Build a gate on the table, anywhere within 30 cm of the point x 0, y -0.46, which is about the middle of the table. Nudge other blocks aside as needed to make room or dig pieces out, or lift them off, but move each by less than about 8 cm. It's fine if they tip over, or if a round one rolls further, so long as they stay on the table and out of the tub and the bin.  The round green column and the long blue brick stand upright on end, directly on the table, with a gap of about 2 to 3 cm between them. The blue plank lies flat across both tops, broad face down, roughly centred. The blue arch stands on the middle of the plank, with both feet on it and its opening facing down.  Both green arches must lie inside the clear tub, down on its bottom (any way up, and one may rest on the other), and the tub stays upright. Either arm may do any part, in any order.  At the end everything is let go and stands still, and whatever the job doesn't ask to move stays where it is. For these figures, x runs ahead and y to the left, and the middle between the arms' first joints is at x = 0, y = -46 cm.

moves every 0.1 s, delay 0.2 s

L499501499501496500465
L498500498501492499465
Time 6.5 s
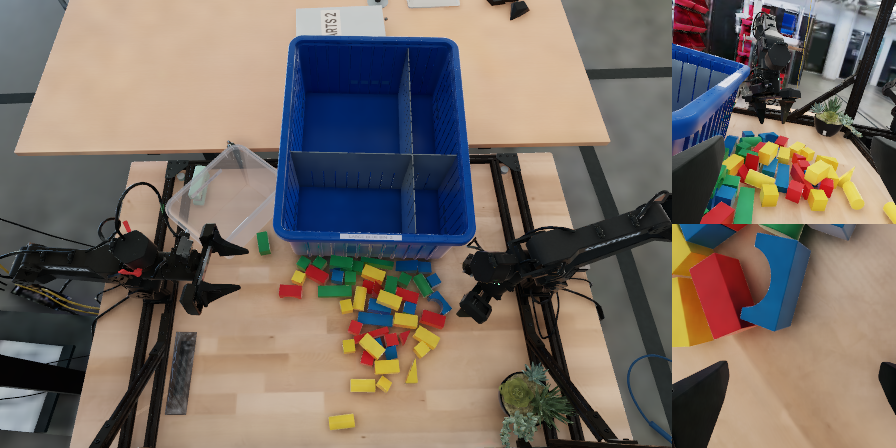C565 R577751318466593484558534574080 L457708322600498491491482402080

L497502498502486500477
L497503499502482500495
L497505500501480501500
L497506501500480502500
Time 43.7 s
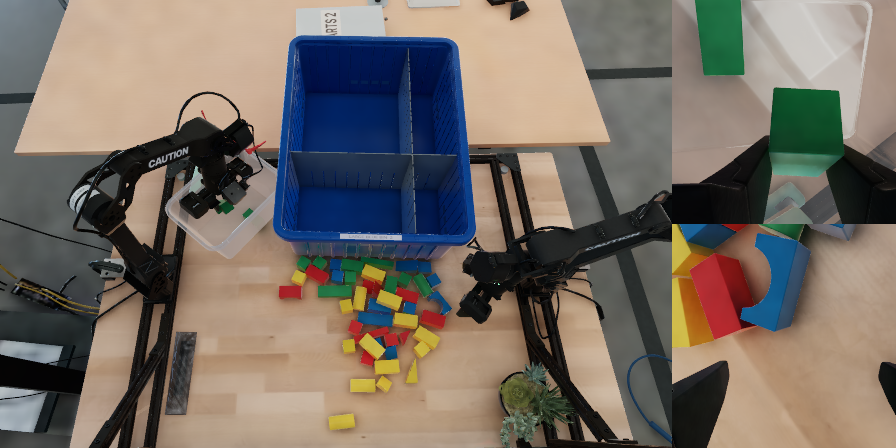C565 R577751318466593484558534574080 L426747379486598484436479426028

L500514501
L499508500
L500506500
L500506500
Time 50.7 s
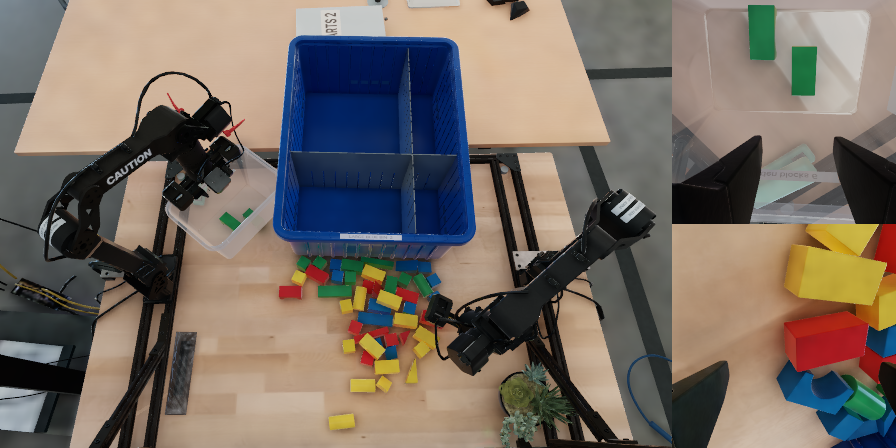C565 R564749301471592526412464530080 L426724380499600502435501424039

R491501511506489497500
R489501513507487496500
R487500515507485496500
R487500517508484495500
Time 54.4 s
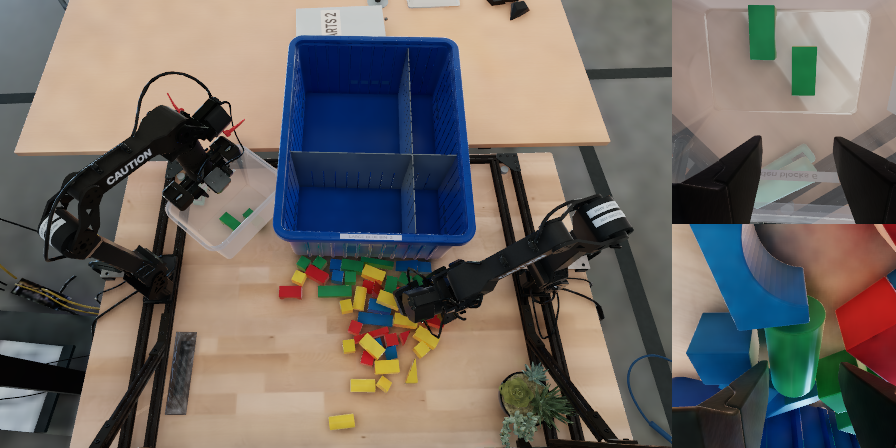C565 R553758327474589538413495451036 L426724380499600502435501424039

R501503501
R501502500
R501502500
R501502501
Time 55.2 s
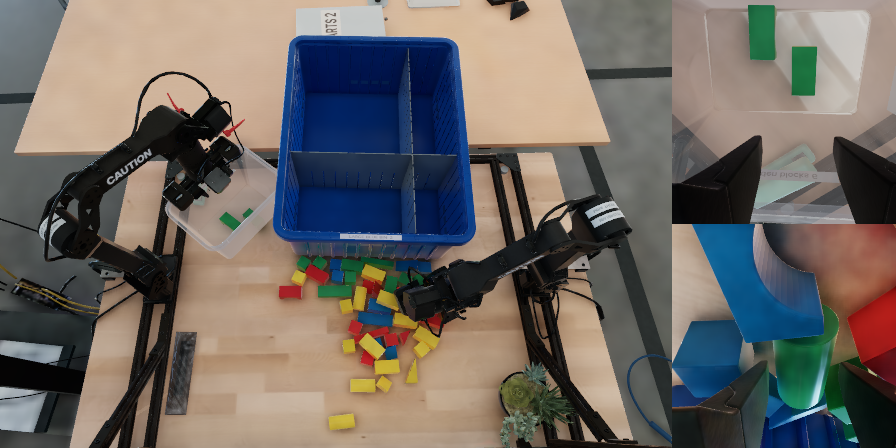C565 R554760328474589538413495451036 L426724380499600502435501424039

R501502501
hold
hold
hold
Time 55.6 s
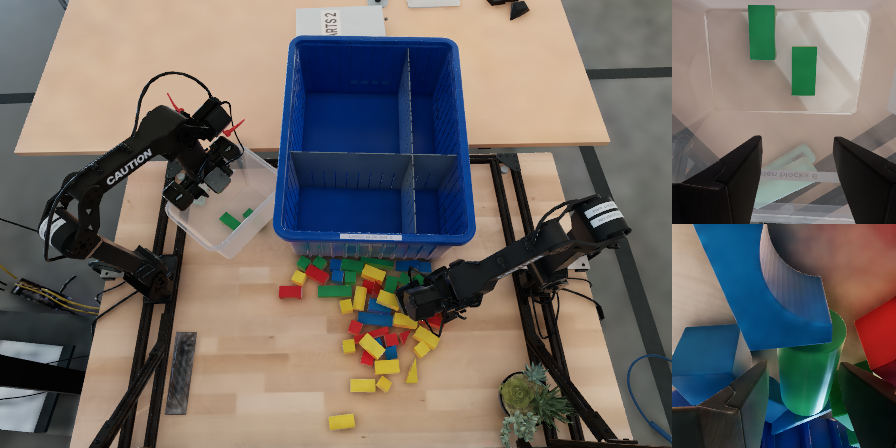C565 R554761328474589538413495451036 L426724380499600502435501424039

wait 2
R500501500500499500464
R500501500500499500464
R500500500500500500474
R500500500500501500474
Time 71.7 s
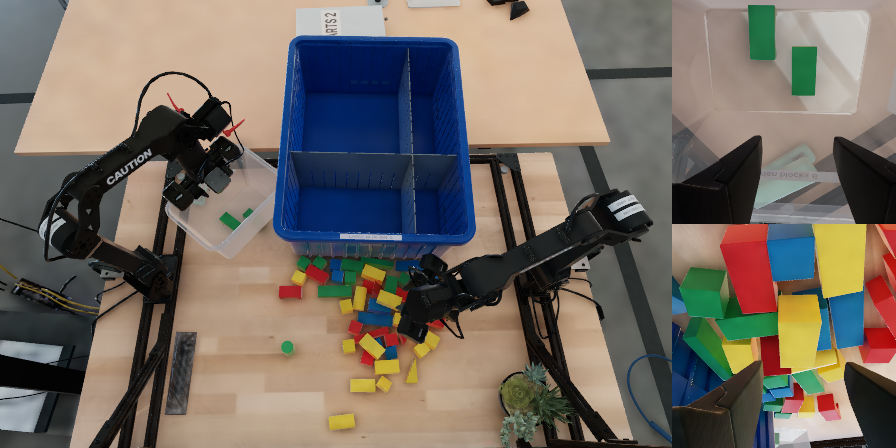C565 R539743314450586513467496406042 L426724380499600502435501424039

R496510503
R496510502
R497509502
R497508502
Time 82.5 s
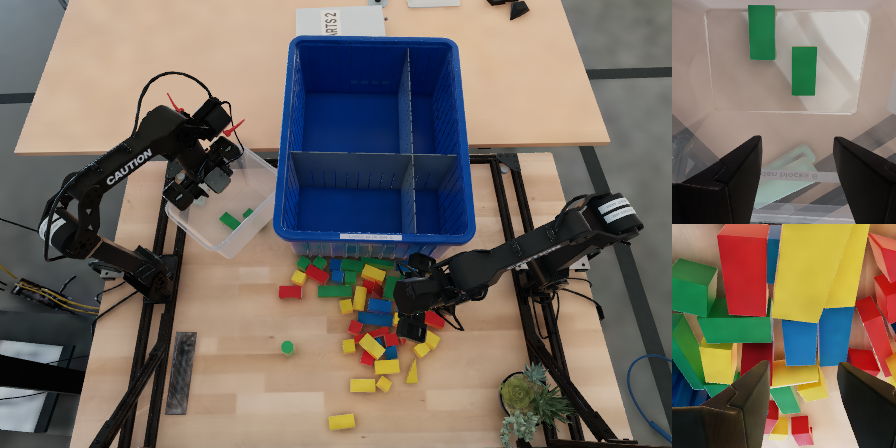C565 R537743313459591502486495401035 L426724380499600502435501424039

hold
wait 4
R499505499
R497511499
R498512499
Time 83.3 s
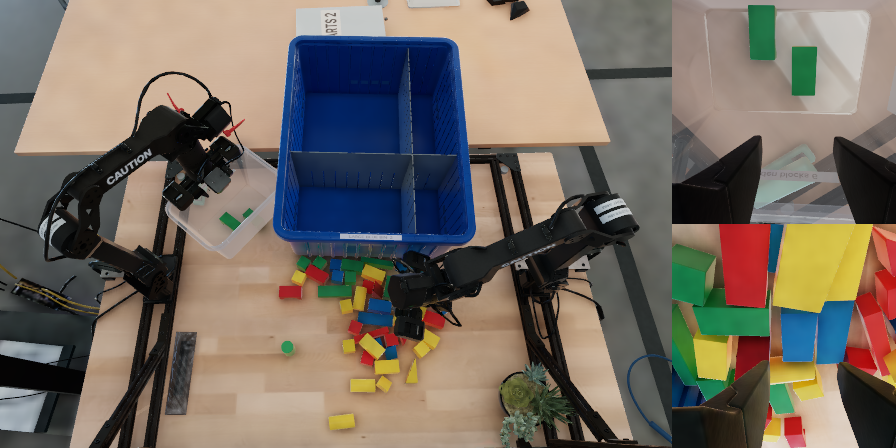C565 R537743313460592501487495401035 L426724380499600502435501424039

R498511500
R497511500
R497511501
R497510501
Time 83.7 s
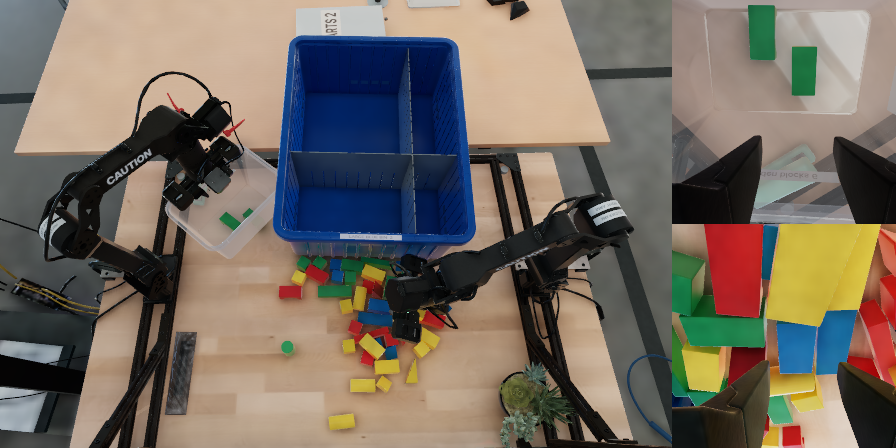C565 R536748313460592501487495401035 L426724380499600502435501424039

R497509501
R497508500
R498507500
R498506501
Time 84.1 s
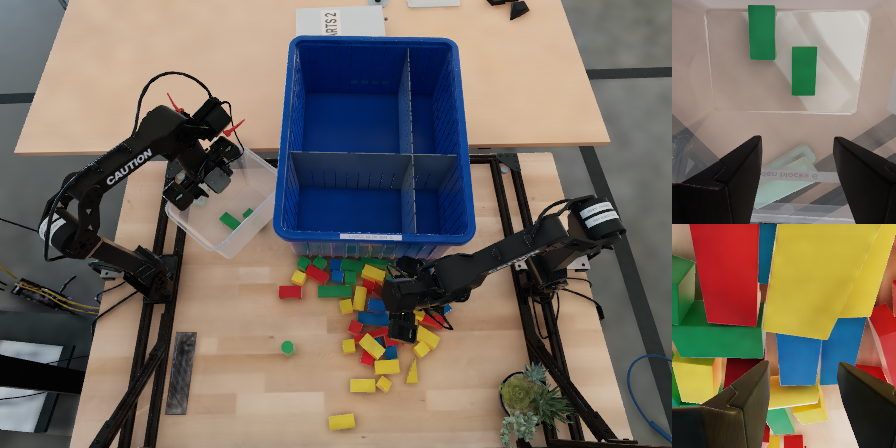C565 R534751313460592501486495401035 L426724380499600502435501424039

R498506500
R499506500
R499505500
R499505501
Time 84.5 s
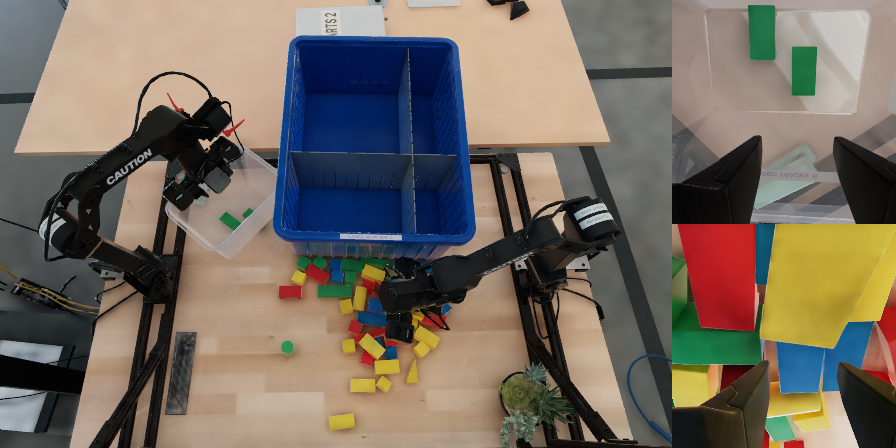C565 R533753313460592501486495401035 L426724380499600502435501424039

R499505500
R499504500
R500502500
R500502500
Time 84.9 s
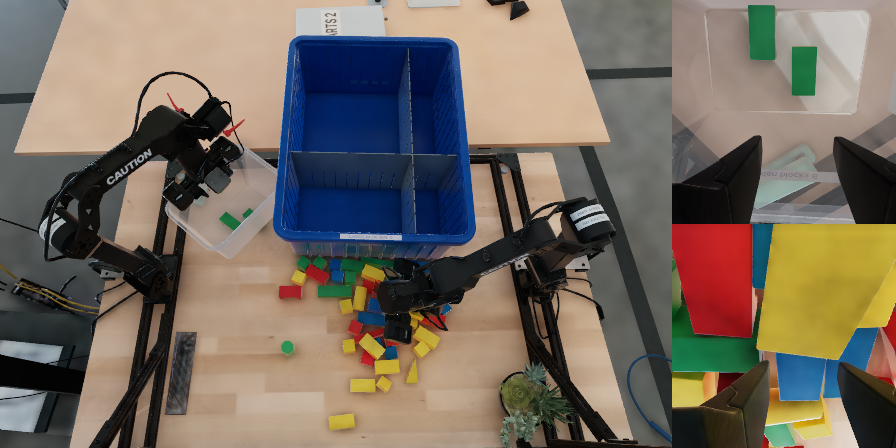C565 R533755313460592501486495401035 L426724380499600502435501424039

R499503500
R499503500
R500503500
R499503500
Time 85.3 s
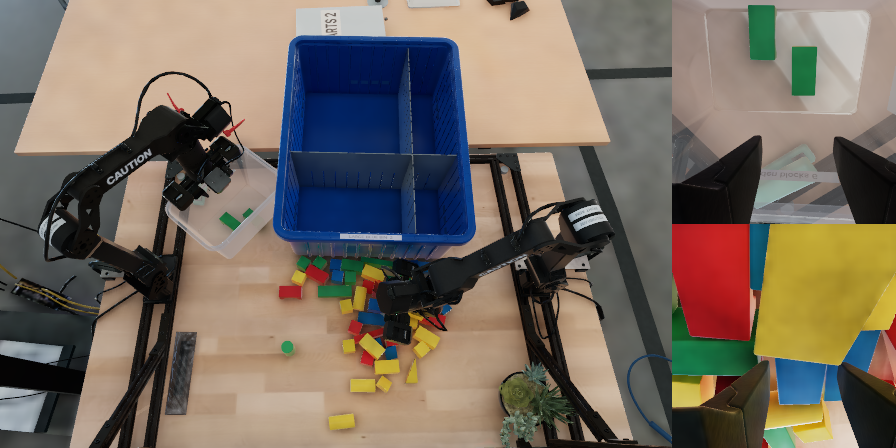C565 R532756313460592501486495401035 L426724380499600502435501424039

R500503500
R499503500
R499503500
R500503501
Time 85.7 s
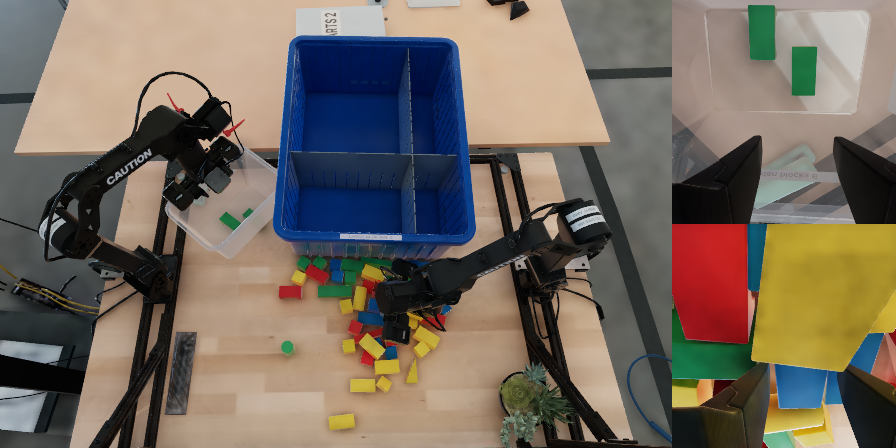C565 R532757313460592501486495401035 L426724380499600502435501424039

R500503500
R499503500
R499502500
hold
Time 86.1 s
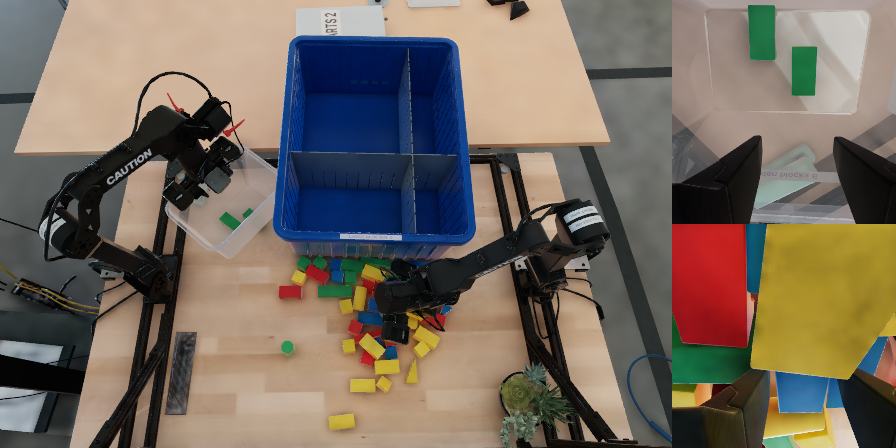C565 R532758313460592501486495401035 L426724380499600502435501424039

hold
hold
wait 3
R500501500500500500465
R500500500500500500465
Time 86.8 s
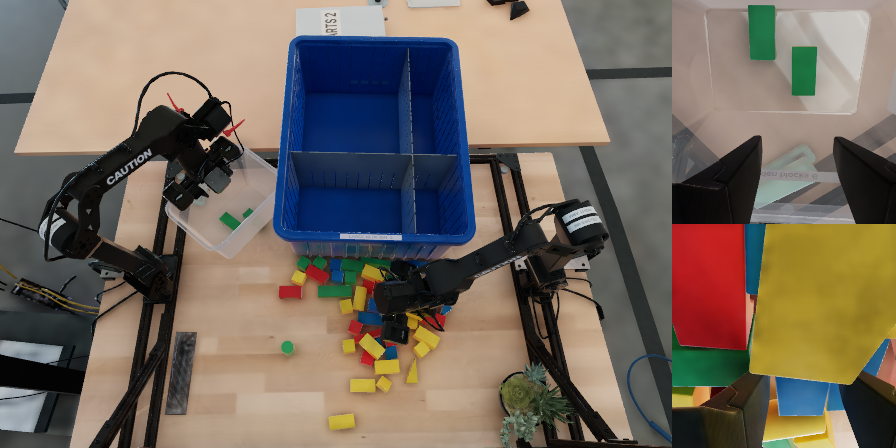C565 R532758313460592501486495401035 L426724380499600502435501424039

R501500500500500500473
R501500500500500500473
R501501500500500500473
R500495499
R500488499
R498486498
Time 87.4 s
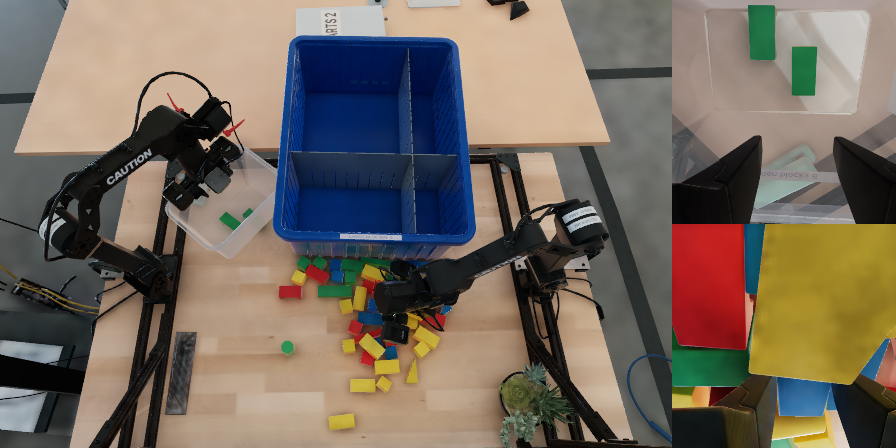C565 R532758314460592501486495401027 L426724380499600502435501424039

R498486498
R498484498
R498483498
R499484499
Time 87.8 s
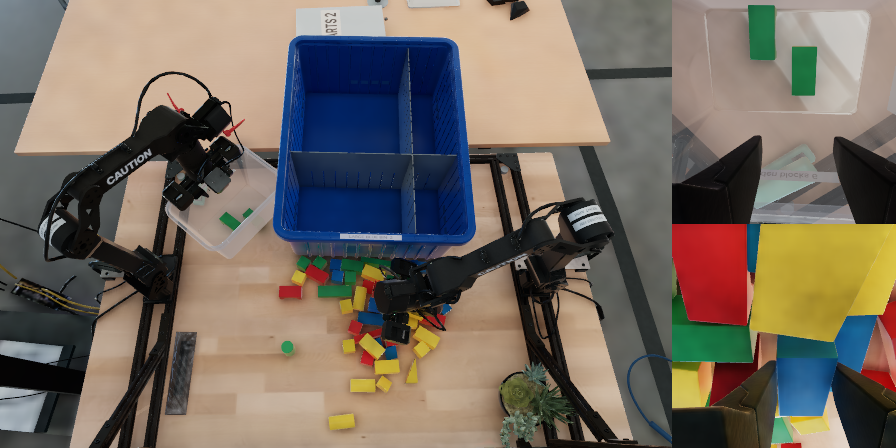C565 R531752313461592501487495401027 L426724380499600502435501424039

R499490499
R499489499
R499487499
R498484498
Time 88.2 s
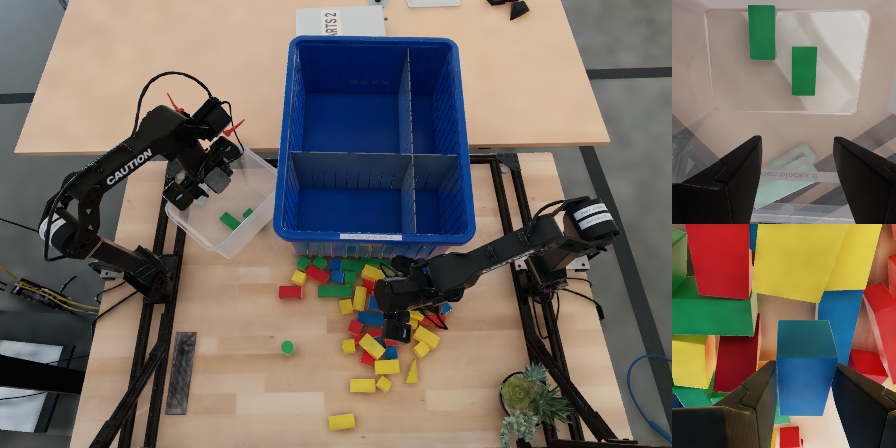C565 R531748312461592501487495401027 L426724380499600502435501424039

R498483498
R499484498
R499486498
R499485499
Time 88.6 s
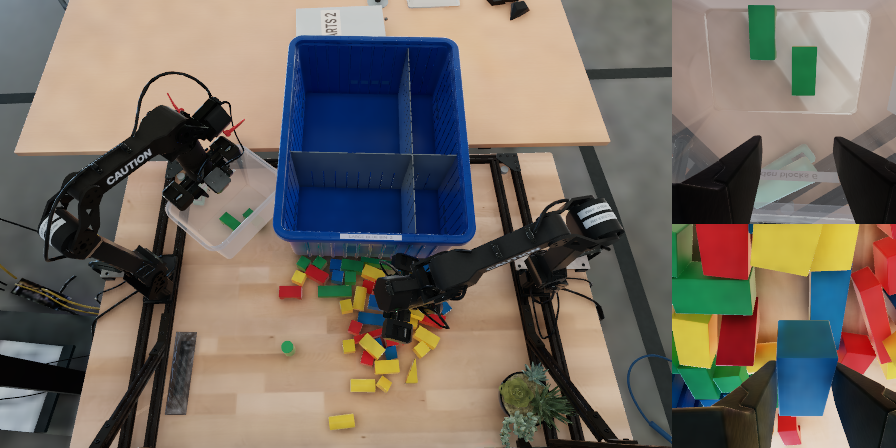C565 R531742312461592501487495401027 L426724380499600502435501424039

R499484499
R499487498
R499493499
R499498499
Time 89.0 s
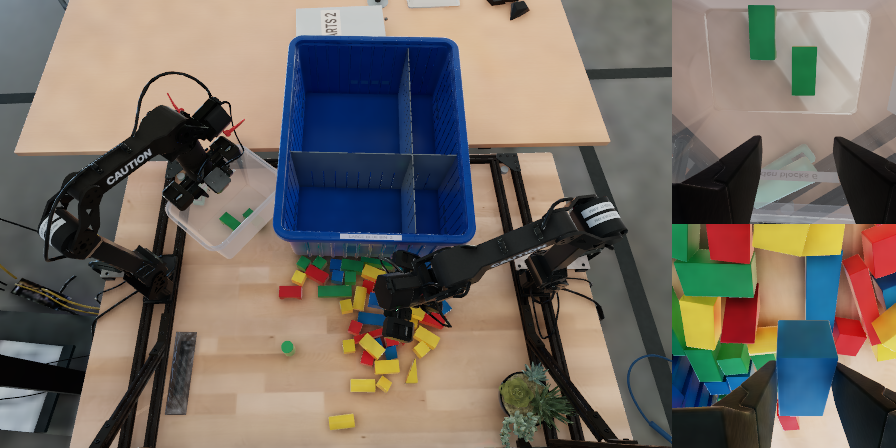C565 R530737311460592501487495401027 L426724380499600502435501424039

hold
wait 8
R498500500499502500490
R496501500497505501490
R493501498495507503490
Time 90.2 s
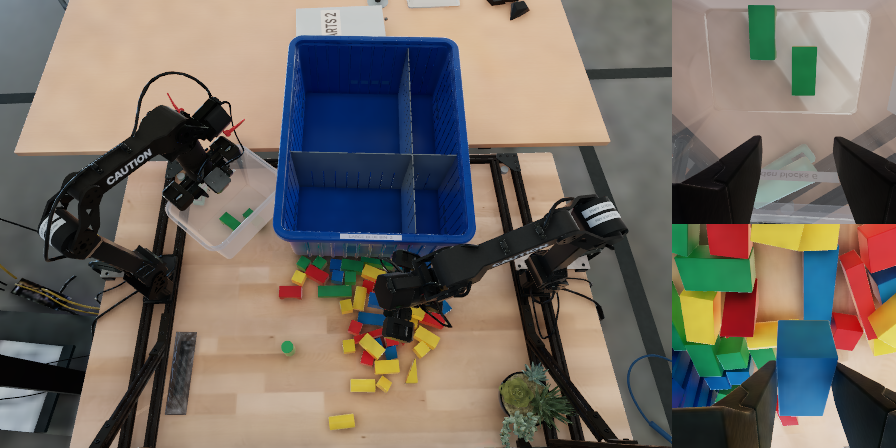C565 R530736311460592501486495401027 L426724380499600502435501424039

R491501497494509504490
R489503497493511504490
R487503497492513504490
R484502497490514505490
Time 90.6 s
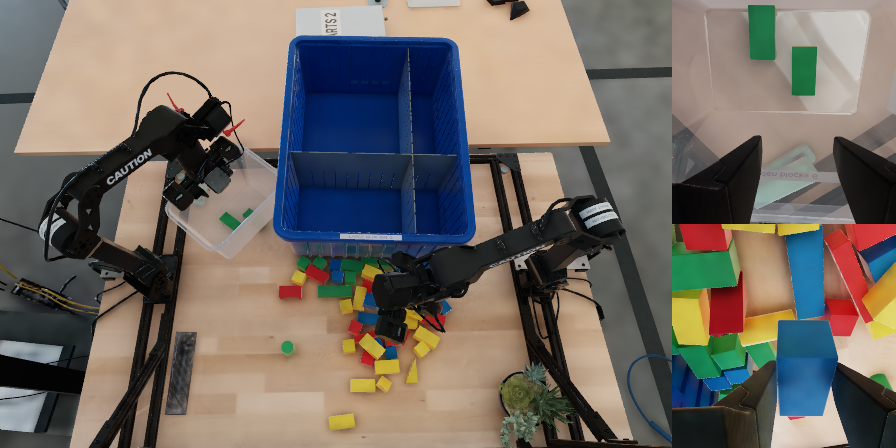C565 R526737310456590499474487404027 L426724380499600502435501424039

R483502496488515506490
R482503496487516506490
R481503495486518506490
R480502496485519506490
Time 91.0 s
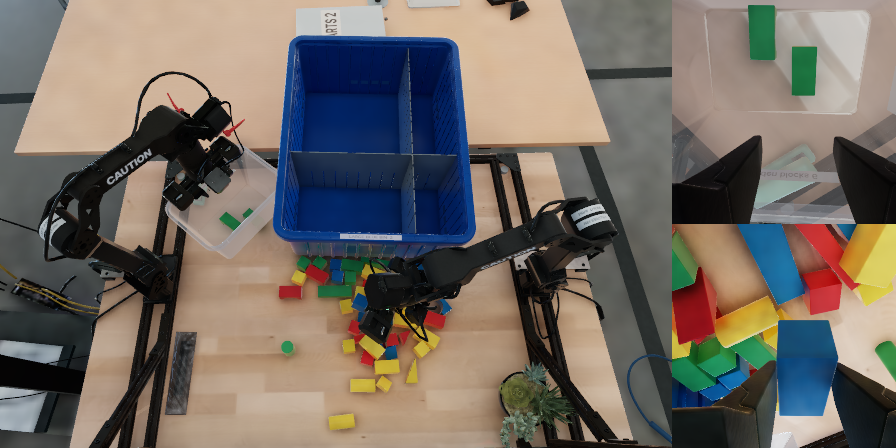C565 R519738308449586496456470415027 L426724380499600502435501424039

R478502496484520506490
R477502496482520506490
R477502496481521507490
R477501496480521507490
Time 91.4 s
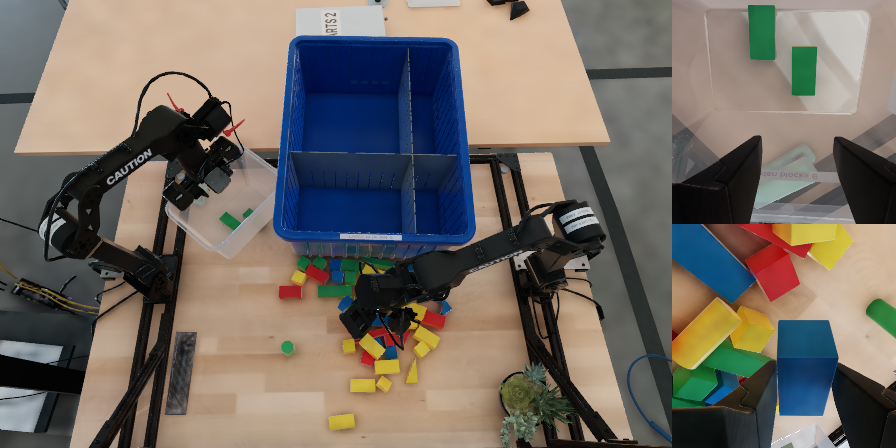C565 R510738305441581494439451438027 L426724380499600502435501424039

R478502496479520506490
R477501497478520506490
R477501496477520506490
R477501497477520506490
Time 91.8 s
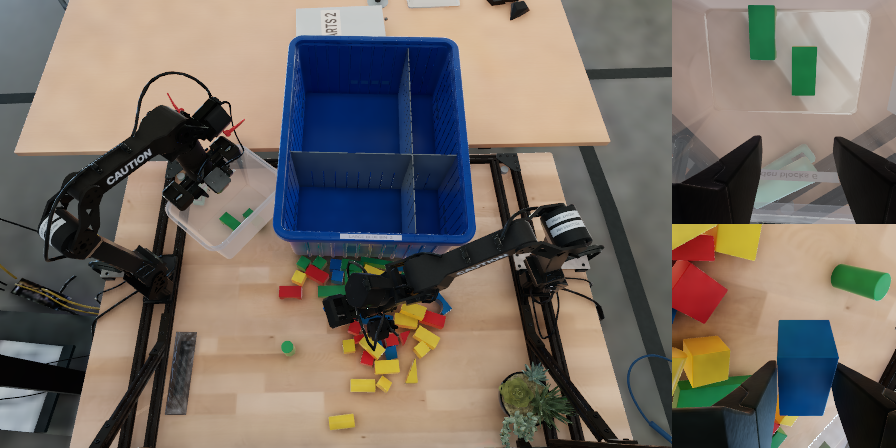C565 R500739303432573491430433475027 L426724380499600502435501424039

R478501497476519506490
R479500497475518505490
R480500497475517505490
R480499498475517505490
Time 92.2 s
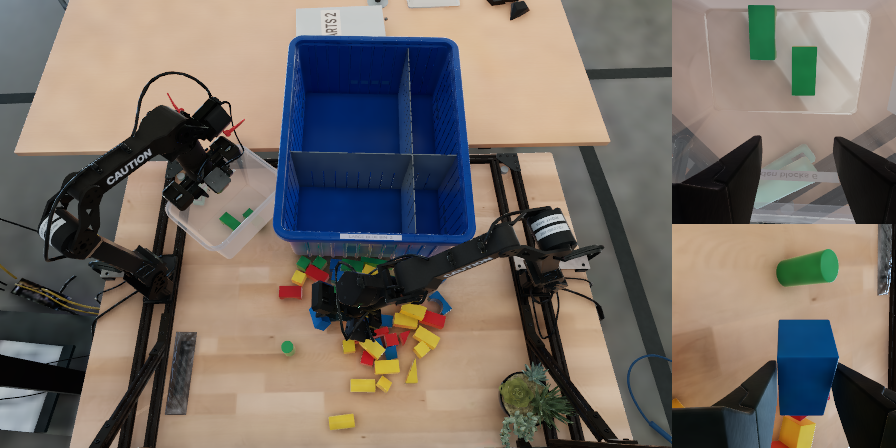C565 R491738302425565489434427518027 L426724380499600502435501424039

R482500498476516504490
R482499499476514504490
R483499499476513504490
R485500499476512503490
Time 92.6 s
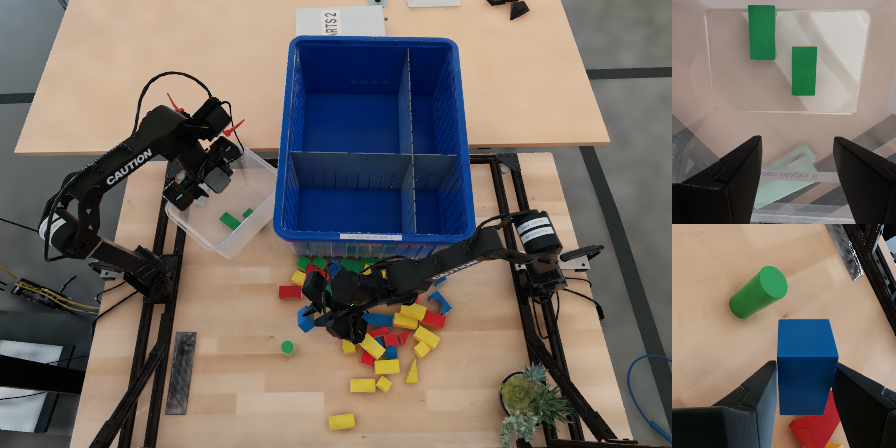C565 R483738302419557487446436555027 L426724380499600502435501424039

R486499500477512503490
R487499500478510502490
R488498499479509502490
R490499499480508502490
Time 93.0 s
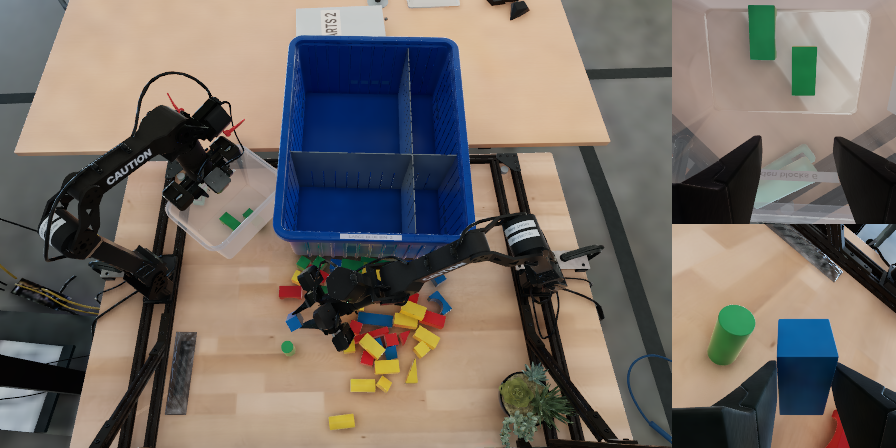C565 R477738303414549485460456581027 L426724380499600502435501424039

R491499500482507502490
R492499500484506502490
R493498500486505501490
R494499500487504501490
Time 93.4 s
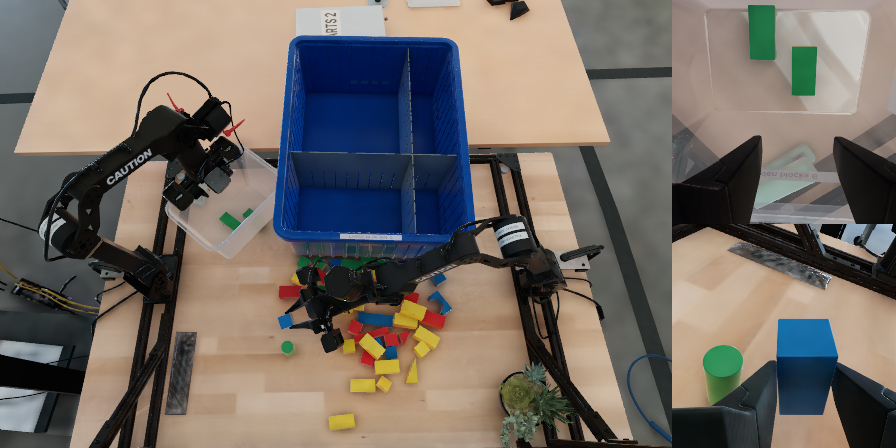C565 R473737303412544483471478593027 L426724380499600502435501424039

R495499500489504501490
R496499500492503501490
R497500501494502501490
R498499500496501501490
